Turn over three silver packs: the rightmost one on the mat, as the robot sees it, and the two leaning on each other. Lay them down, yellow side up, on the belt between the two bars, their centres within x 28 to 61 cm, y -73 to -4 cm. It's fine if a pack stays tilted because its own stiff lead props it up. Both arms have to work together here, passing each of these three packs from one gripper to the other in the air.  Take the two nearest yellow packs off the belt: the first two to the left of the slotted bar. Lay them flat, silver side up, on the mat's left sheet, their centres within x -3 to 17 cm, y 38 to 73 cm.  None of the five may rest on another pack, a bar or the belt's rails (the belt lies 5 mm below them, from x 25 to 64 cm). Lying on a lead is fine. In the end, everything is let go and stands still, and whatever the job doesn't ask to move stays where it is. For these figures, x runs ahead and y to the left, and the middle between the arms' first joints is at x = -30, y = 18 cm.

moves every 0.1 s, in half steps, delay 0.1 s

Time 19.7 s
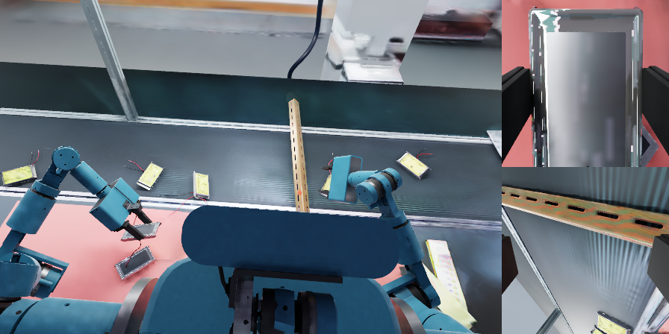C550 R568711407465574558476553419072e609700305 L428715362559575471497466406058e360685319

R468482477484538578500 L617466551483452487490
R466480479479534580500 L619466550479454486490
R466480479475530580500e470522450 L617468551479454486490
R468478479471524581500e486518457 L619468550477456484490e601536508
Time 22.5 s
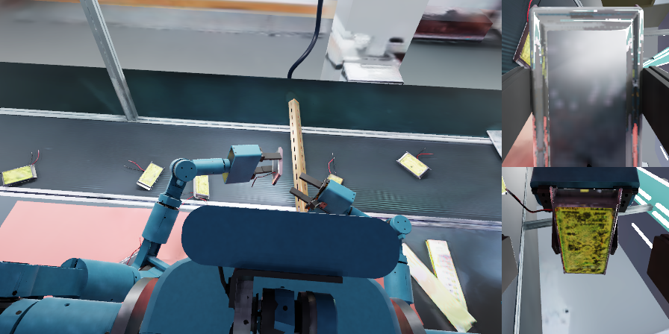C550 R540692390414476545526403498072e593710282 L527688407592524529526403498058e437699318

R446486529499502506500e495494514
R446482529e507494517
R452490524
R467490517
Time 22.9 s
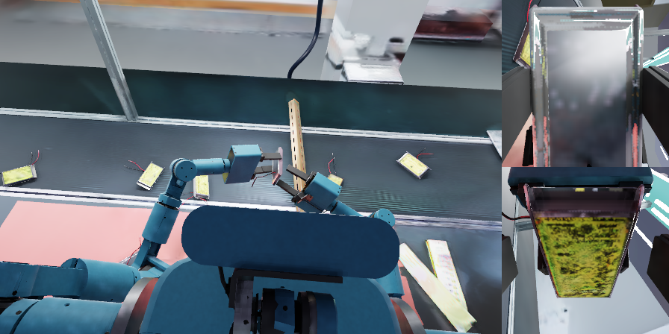C550 R530689396415474547529404498072e591709286 L527688407592524529526403499058e437699318

R481492510
R492496505500500500475e526502504
R498498500500500500475e536504501
R500504498500500498486
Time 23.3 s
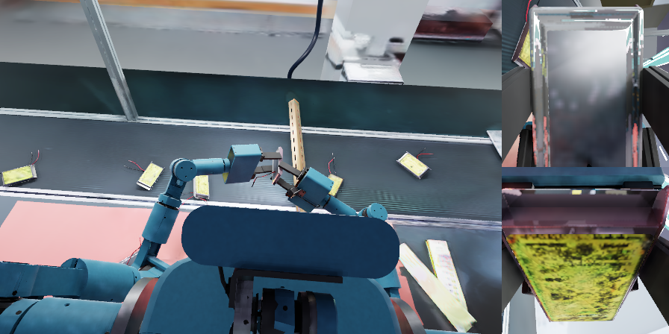C550 R525687398415473546529404498059e592708288 L527687407593524529525403499058e437699318

R500502500500500500490
R500502500500500500490
R500500500500500500490
hold
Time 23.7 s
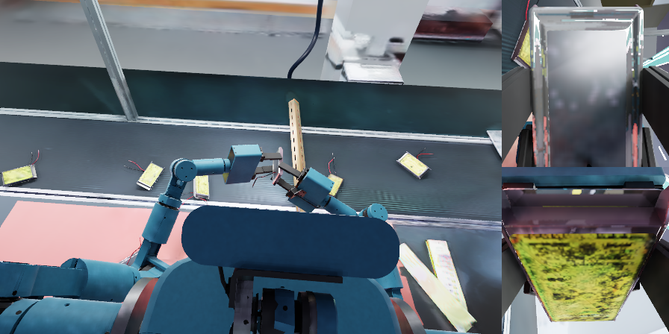C550 R525687398415473546529404498058e594708288 L527687407593524529525403499058e437699318

hold
L498500500502500500515
L498500500502500500515
R515506491 L481496494498500500507e451508510
R533512483e543510482 L463488489e425512512
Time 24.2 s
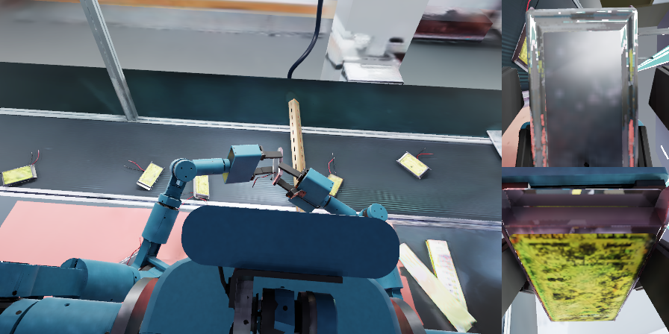C550 R525688398415474546529404498058e594708288 L527687407593524529526403498072e437699318

R575522490500510480490e586514471 L423500472503506516500
R608534499499518458490 L392508457502512528500
R619538506498518446490 L385526449504520544500
R630540515497518440490 L387546445505530558500
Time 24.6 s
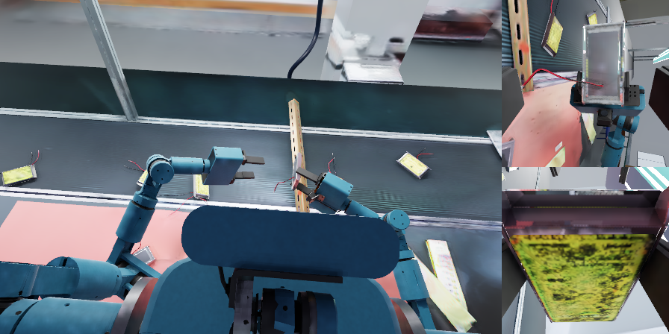C550 R544694397416492554509400498058e612710282 L508688399590538523540409495072e416699324

R632536515499514438490 L387546445503536560500
R634534517497512436490 L385544445503538560500
R634534519495510436490 L387544447501540558500
R632534519495508436490e569460534 L389544445496544554500
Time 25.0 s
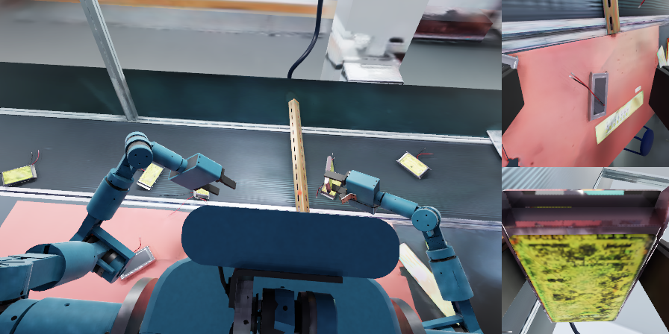C550 R572702400428532562462407503058e635704284 L484699385567574501573435478072e397688338

R634530519493504436490e562454545 L389542445494546553500
R630528519489502439490 L387544445490546553500
R634528521487500439490 L387544443486548551500
R632530517485496439490 L391542443484548547500e499478516
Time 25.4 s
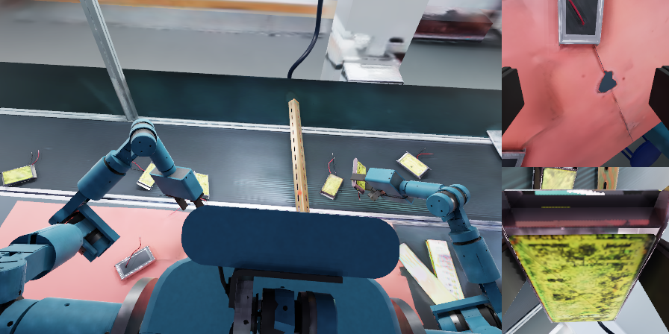C550 R601709404453565559424436510058e649694293 L459709373527594478580465452072e389676347

R632528519483494439490 L391542443480548546500e505492510
R634526521481494439490e515444561 L391544441476548544500
R626536520479492446490e501454556 L399550440483540540500
R614548515476492452490 L411554439493532533500
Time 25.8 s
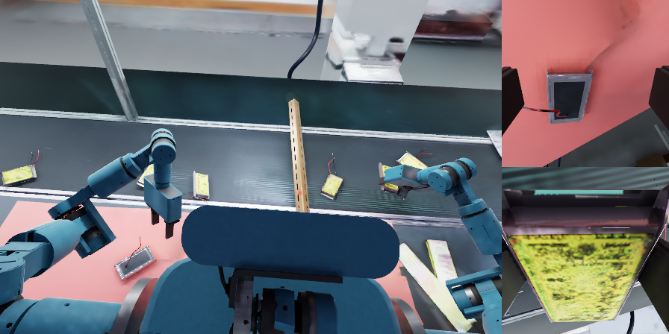C550 R630717407487588546403479512058e657682304 L434718360483591462568483428072e389673349

R571570508485496469490 L444548452507518515500e476546456
R528584504495500488490 L477538468518504501500e476550450
R510574497 L494520480510500497500
R502556496 L497506492
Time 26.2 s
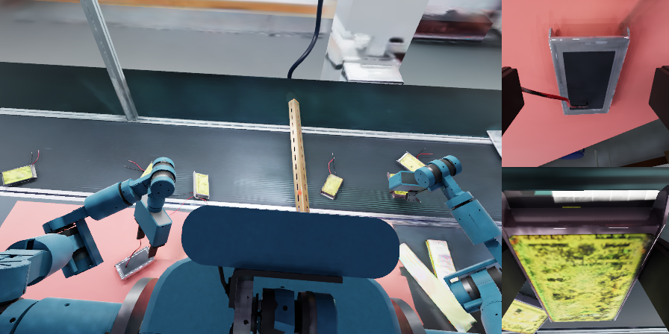C550 R643732409503593538401499510058e655679309 L424727352469590470560494421072e385681342

R498532498e484516495
R500516498e486512499
R498508500 Le507510493
Le507510493
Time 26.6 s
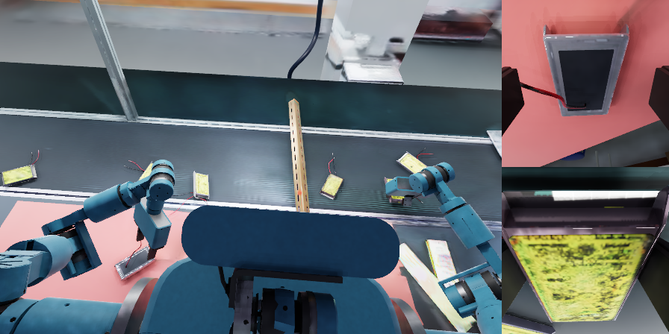C550 R643738409503593538400500510058e653682307 L423727351469590470561494421072e384681341

hold
hold
hold
hold
R500498498500500500515 L496506494504502500500
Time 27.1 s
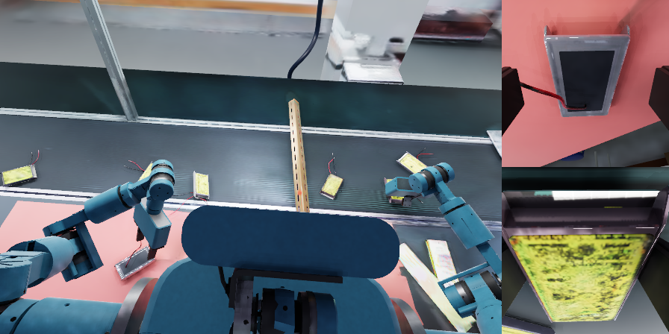C550 R643738409503593538400500510058e653682307 L423728351470591470561494421072e384682340

R500498498500500500515 L489510489508504499500
R500484494500500500508 L480524482510504499500
R499466486 L474536476510502499500
R492432475500500504500 L476536478e482532455
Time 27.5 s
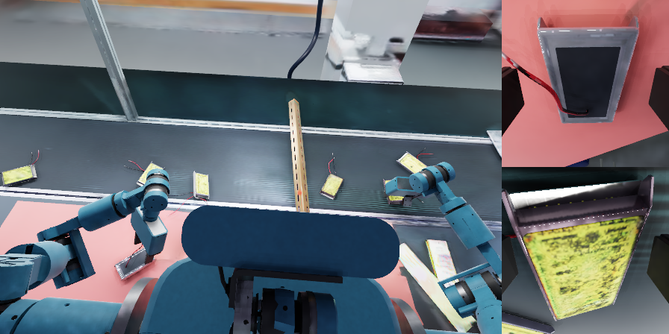C550 R643736408503593538400500510072e653682307 L421731349470593477559499419072e381685336

R487404461501500508500 L481534484e495534458
R451422466508500527500 L491524489
R415446473512500545500e493534466 L494512495
R434468479507498536500e484532477 L496506498500500500475
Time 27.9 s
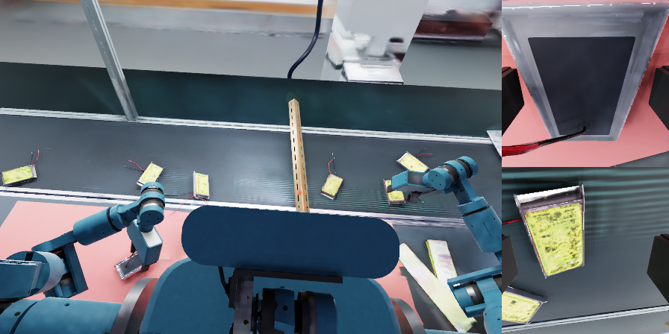C550 R635719401489591541402484510072e657682304 L417737345470593478558500419072e378690330

R457484490504498524500 L500502498500500500475e511514487
R479496494501500512500 L500500500500500502487e513514489
R496500498 L502502500500500500490
L500500500500500500490
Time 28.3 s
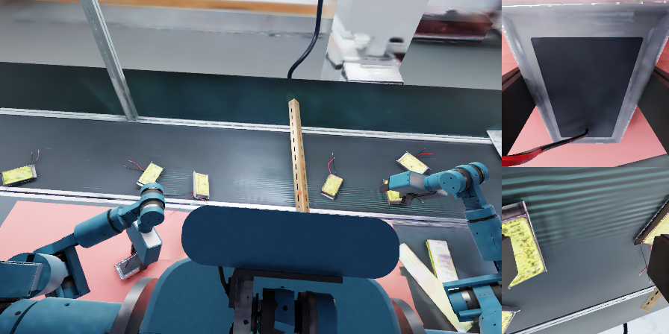C550 R627717398475587542405469508072e655686301 L417738345469593478558500419058e379691328

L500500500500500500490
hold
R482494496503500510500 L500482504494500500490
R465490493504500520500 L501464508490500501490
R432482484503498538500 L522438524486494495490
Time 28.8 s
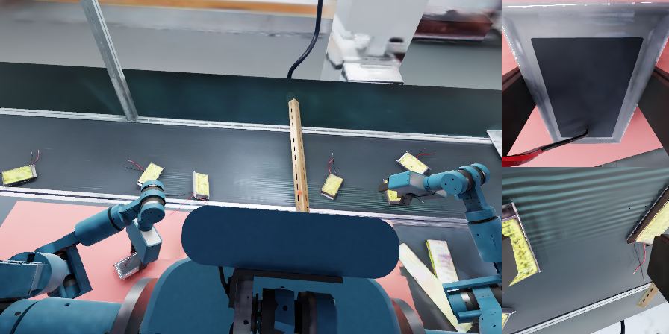C550 R624716398471585544407464508072e654688299 L417735346469592475558498419058e380690330

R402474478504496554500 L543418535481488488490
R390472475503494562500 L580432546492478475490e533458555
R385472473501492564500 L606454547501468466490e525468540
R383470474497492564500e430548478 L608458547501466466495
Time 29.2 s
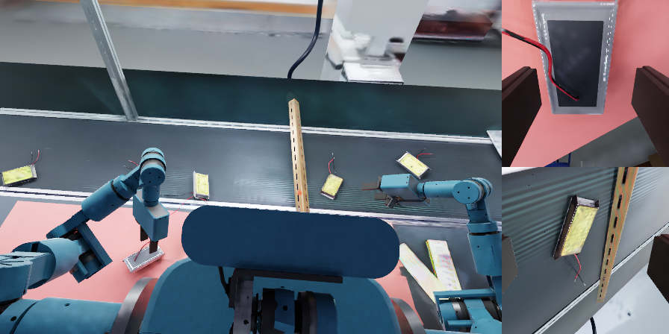C550 R602710394437564544430429503072e648695294 L430721353486592464567482428051e388684340

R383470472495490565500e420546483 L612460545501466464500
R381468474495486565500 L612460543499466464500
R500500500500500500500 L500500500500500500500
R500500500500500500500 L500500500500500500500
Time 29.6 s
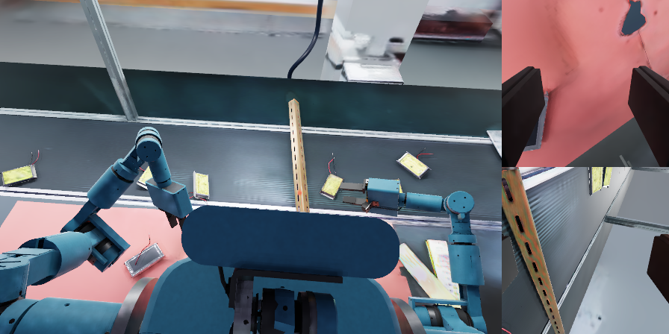C550 R580704388413532537466406501072e634703290 L451714361517592464576465445048e395683343

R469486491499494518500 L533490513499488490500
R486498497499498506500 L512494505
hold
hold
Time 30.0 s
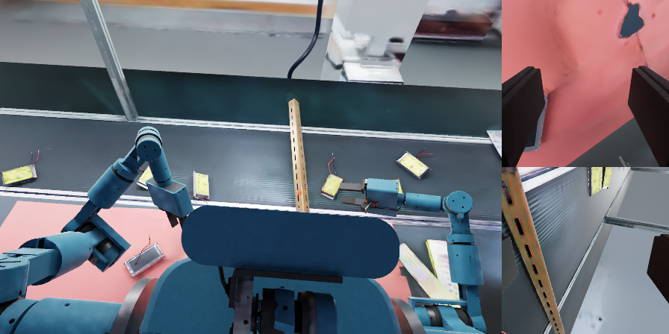C550 R579704388412532536466406501072e634703291 L452714362517592465576465445048e396683343

hold
L486506497499506506524
L474512496495512514524
L449520492490524529513
L425528488487534541500
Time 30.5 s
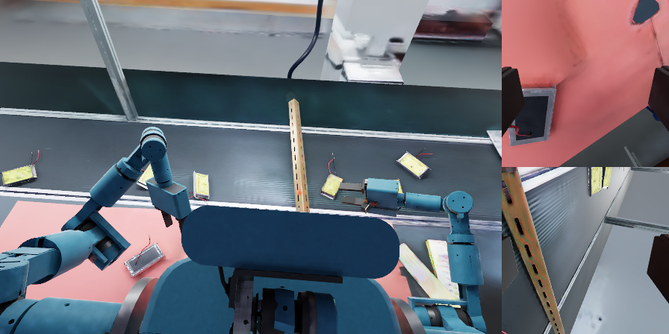C550 R579704388412532536466406501072e634703291 L447716360506592461574469441071e396682344

L422540480495532543500
L426548474503528538500
L451544470510516519500e468516481
L480536472518504502500e459524469
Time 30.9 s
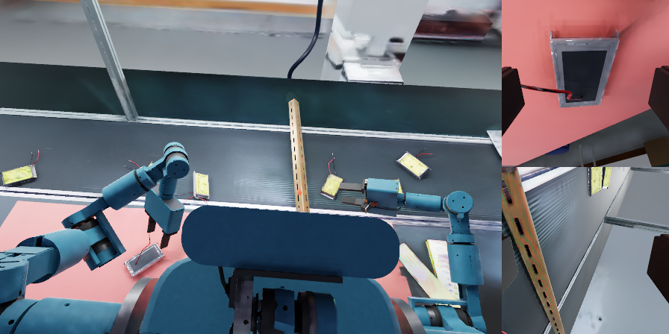C550 R579704388412532536466406501072e634703291 L432724356472588462566489426072e395680345

L489520485510500499500
L500504494
hold
hold
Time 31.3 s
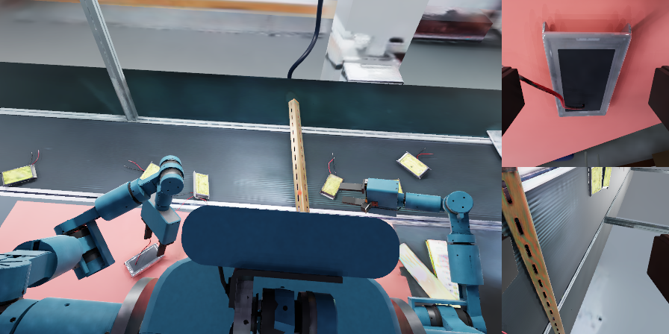C550 R579704388412532536466406501072e634703291 L429728353472590468566494425072e391683342

hold
L496504494504504500500
L491510491510506499500
L482524481510506499500
L478534476510506499500
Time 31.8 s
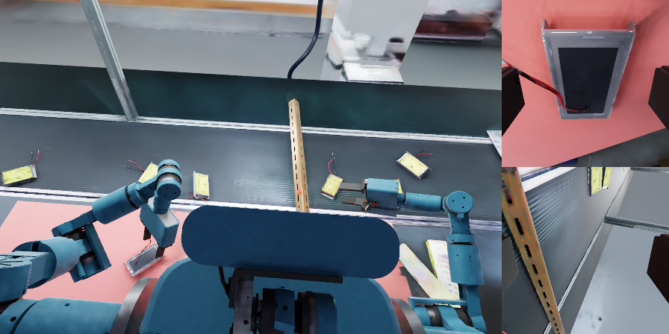C550 R579704388412532536466406501072e634703291 L429729353471592472564496423072e389684341

L478536480506504500500
L483534483e493532462
L489522491e507530467
L497514492
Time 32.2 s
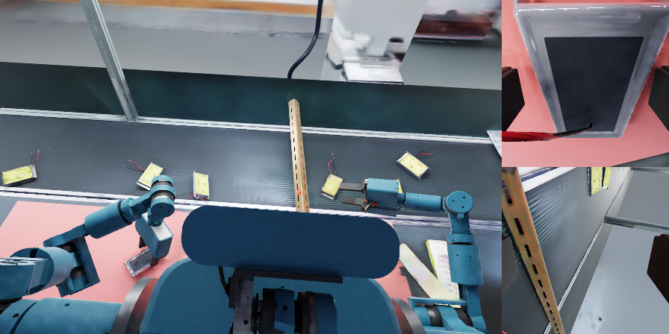C550 R579704388412532536466406501072e634703291 L424737349471593477562500421072e384689334

L498508496498500500475
L498502498498500500475
L500500500500500500487
L500500500502500500490e507508493
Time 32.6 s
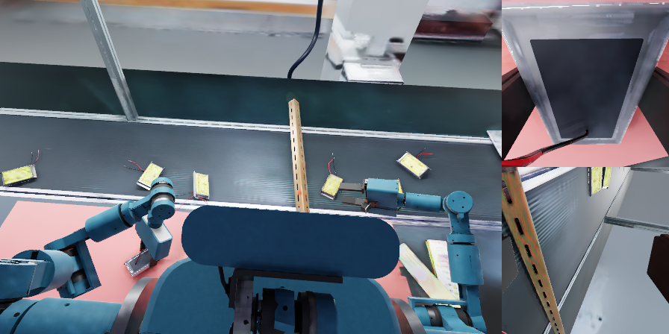C550 R579704388412532536466406501072e634703291 L424738348471593476562499421058e384691332

L500500500500500500490e507508493
L502502498498500500490
hold
hold
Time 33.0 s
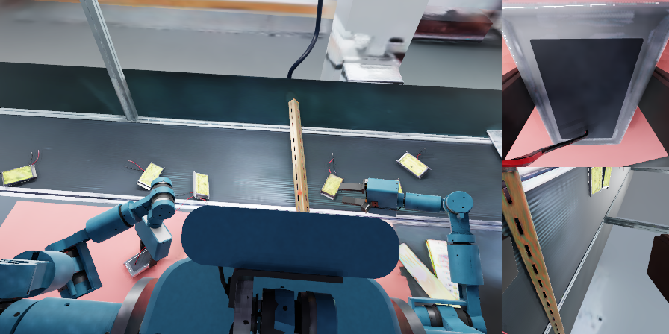C550 R579704388412532536466406501072e634703291 L424738348471593476562499421058e385691331

hold
R486496495500500506500 L500480506496500500490
R473490490501500512500 L501462510490500501490
R442482481500498524500 L526436524483494491490
R418474475499496536500 L549414536477488484490
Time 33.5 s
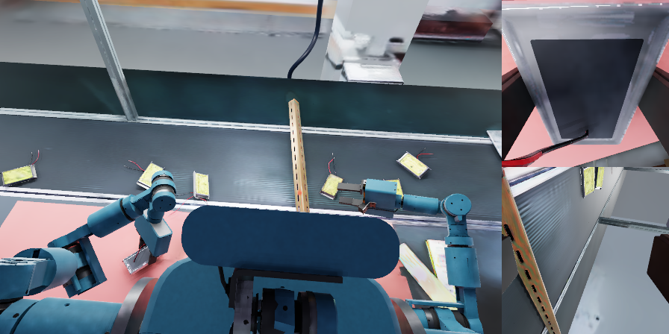C550 R575702387410525536473404501072e631705289 L425732349472591470563494422058e388689335

R405470470497494540500 L586428547483480469490e541454555
R401468468497494540500 L617448551491472459490e535466539
R403470470499494538500 L616452549491468459490
R409470471499494538500 L616456547491468459490
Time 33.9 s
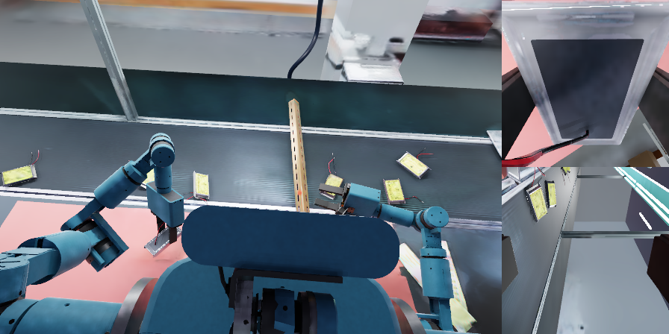C550 R555695381405498532502400500072e616710284 L444718359501590456570468436058e397681344

R432478478498494528500 L618456546491468459490
R457488486499496516500 L618456544489470459490
R481494494499498506500 L618456546486470457490
R496498498e514500499 L616456547484470457490
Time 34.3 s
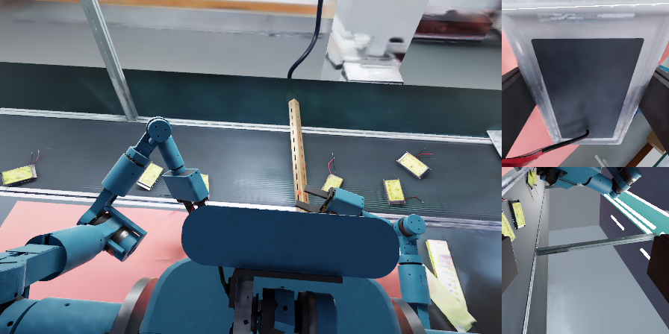C550 R542691377406481529520402502072e605711281 L471708369540579454568441457058e407680346

Re520500500 L614456545485472459490e563508491
L618454544484472457490e565510487
L616456543482474457490
L614458543482474457490
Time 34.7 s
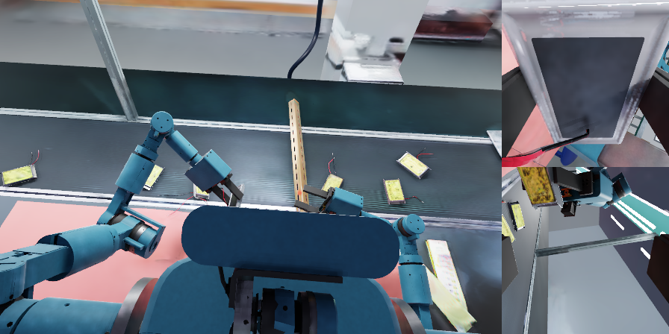C550 R542691377406481529520402502072e606711280 L497698379572555458552417480058e419681345

L612460541483474459490
L607462537483476461490
Re518500501 L576474526488484471490
Re520500500 L545486514493492483490e506498501
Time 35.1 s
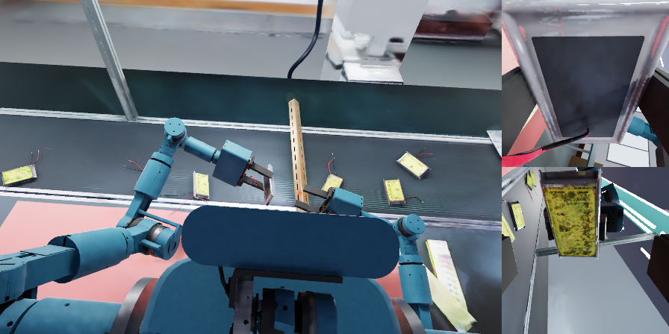C550 R542691377406481529520402502072e606711280 L521688389592525469526403499058e430682342

L520496504495498492490e490498505
L502506496
hold
L500504498
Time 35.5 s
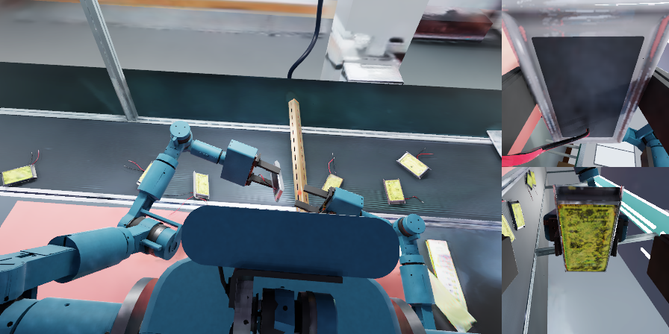C550 R542691377406481529520402502072e608711280 L525687390594519470520402503058e431681342

L500504496
L500504496
hold
hold
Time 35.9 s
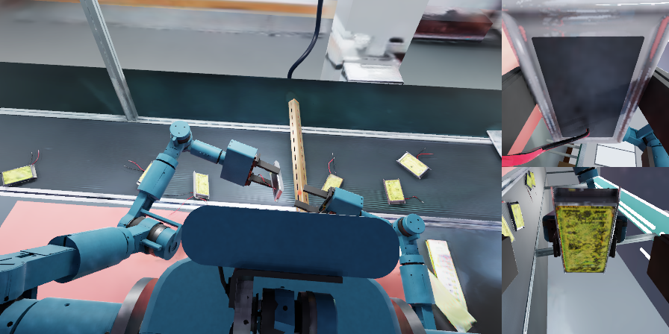C550 R542691377406481529520402502072e608711280 L525687390594519470521402502058e431681342

hold
R490498503
R480496506
R459490511500504502500
R441486517498506502500
R439486515e481496510
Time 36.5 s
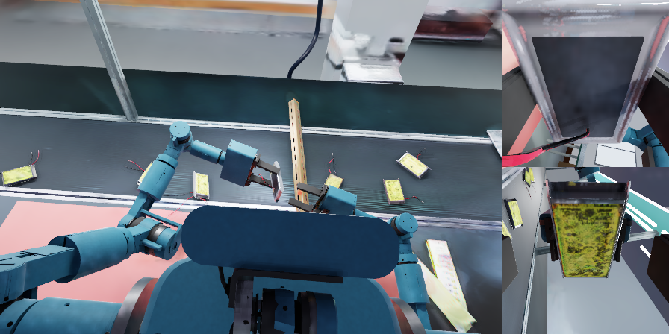C550 R536690379407481532521402502072e605711281 L525687390594519470521402502058e431681342

R445486515e491494515
R463492509
R478494506
R490496503500500500475
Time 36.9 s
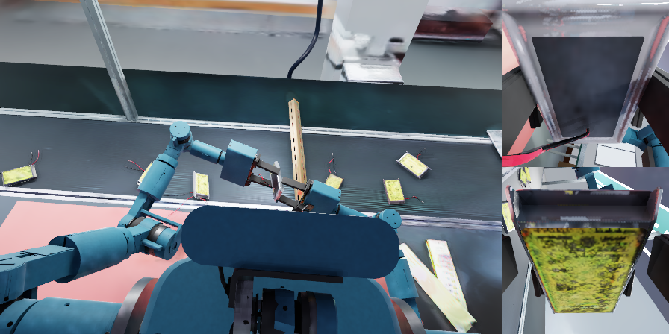C550 R526687382407481532521402502072e602710283 L525687390594519470521402502058e431681342

R496498500500500500475e520500502
R500500500500500500486e520500500
R500502498500500500490
R500500500500500500490
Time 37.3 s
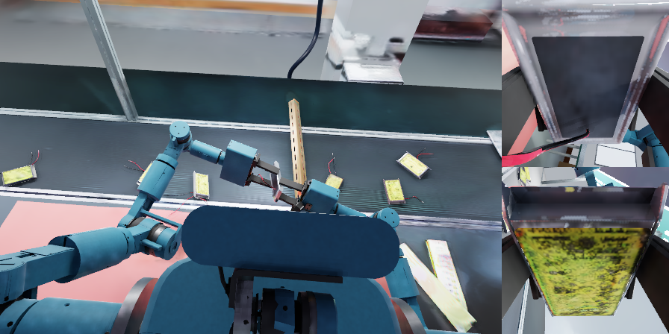C550 R525687382407481532521402502057e604710283 L525687390594519470520402502058e431681342

R500502500500500500490
hold
hold
L500500500500500500515
L500500500500500500515
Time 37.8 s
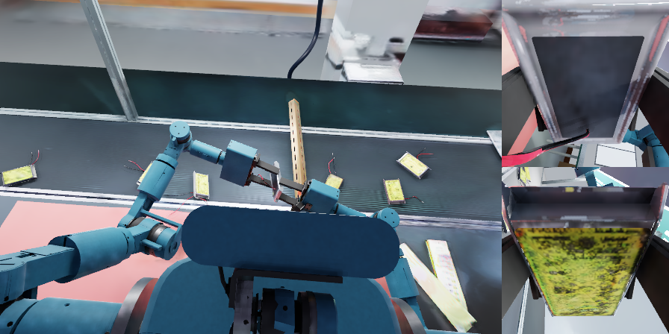C550 R525687382407481532521402502057e604710283 L525687390594519470520402502062e430681342

R518504495 L480496506500500500507
R537508489e537504489 L463492511e457498514
R571522504500510476490e575500486 L430502530501498516500e434482530
R598536520502518454490 L401514542501498532500
